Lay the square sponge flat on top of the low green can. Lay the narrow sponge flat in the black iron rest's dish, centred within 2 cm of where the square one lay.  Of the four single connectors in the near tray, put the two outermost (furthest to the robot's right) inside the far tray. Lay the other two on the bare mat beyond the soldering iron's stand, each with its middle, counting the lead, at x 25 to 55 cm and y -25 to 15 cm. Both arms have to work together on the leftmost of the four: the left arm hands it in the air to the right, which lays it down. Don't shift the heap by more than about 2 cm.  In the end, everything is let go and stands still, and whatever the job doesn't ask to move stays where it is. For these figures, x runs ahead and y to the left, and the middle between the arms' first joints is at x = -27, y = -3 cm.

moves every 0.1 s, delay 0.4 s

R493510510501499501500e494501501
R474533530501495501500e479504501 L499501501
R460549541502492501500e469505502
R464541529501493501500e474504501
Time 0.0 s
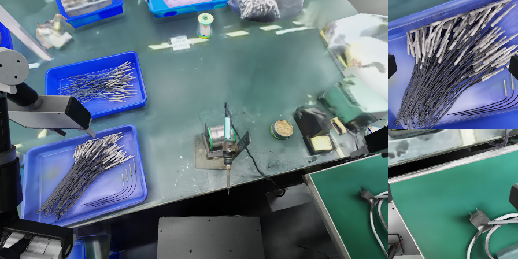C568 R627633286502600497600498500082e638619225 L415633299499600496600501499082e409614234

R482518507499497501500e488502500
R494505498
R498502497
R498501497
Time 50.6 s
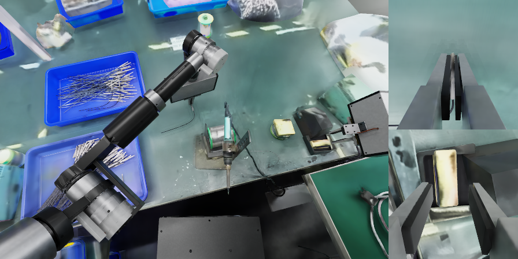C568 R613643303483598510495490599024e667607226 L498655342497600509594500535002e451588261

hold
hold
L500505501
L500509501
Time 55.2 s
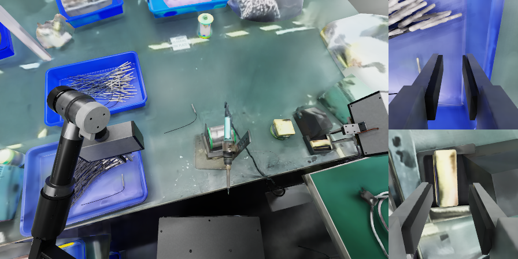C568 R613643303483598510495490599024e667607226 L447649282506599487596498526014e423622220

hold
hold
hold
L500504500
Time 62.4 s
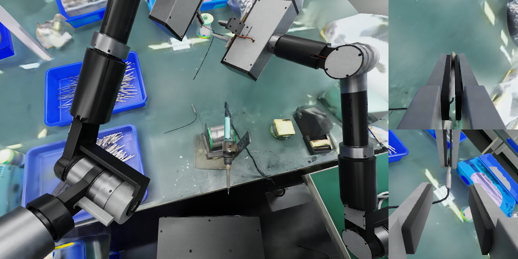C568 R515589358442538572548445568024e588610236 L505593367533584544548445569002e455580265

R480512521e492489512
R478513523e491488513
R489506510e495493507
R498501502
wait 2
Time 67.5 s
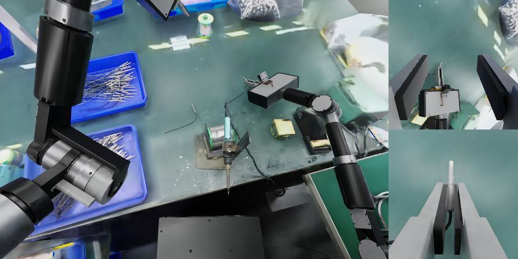C568 R554657368453557568582500557004e600617228 L499578364533584544548445569035e448574270

R500507500
R500509499
R500509499
R500508500
R500506500
R500503500499500500514
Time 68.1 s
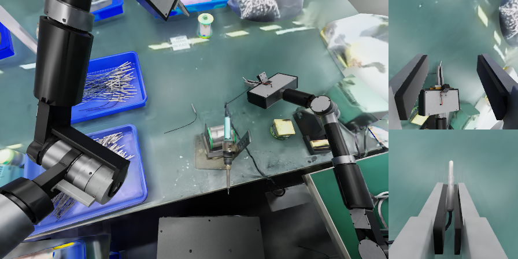C568 R554658368453556568582500557004e600617228 L499578364533584544548445569035e448574270

R500501500499500500509e505501501
Re505501500
hold
hold
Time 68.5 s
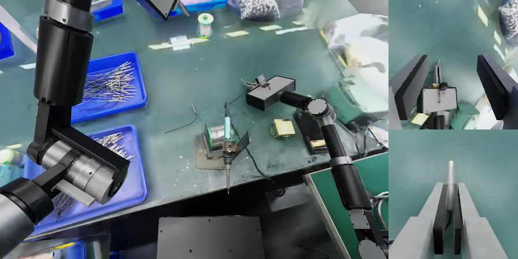C568 R554661368453557568582500557009e600617228 L499578364533584544548445569035e448574270

hold
hold
R501491499
R502482497
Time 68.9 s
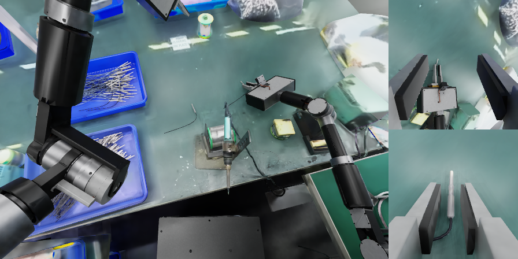C568 R554661368453557567582500557013e601617228 L499578364533584544548445569035e448574270

R507470491501500500522
R511461484501500500522
R507475491
R502495498
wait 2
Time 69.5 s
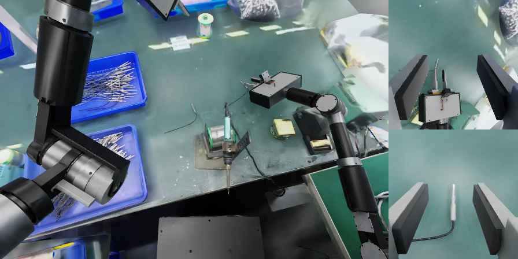C568 R555651365453557567582500557033e602618227 L499578364533584544548445569035e448574270

hold
hold
hold
hold
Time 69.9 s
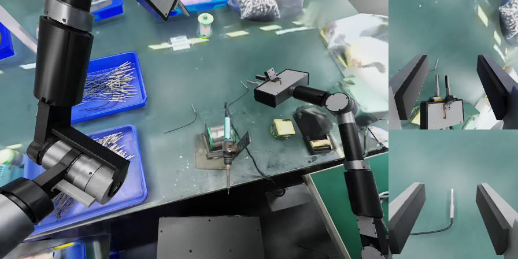C568 R556647364453556568582500557035e602619225 L499578364533584544548445569035e448574270

hold
hold
hold
hold
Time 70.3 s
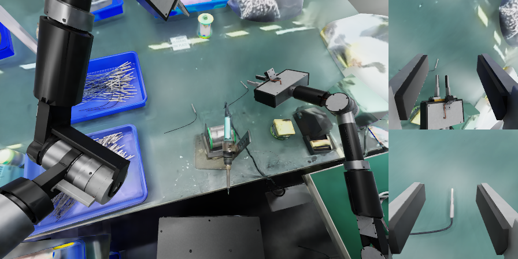C568 R556647364453556568582500557035e602619225 L499578364533584544548445569035e448574270

hold
hold
hold
hold
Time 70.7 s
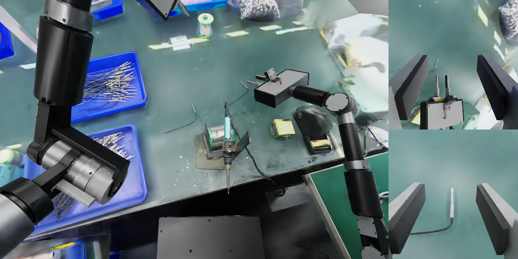C568 R556647364453556568582500557035e602619225 L499578364533584544548445569035e448574270

done
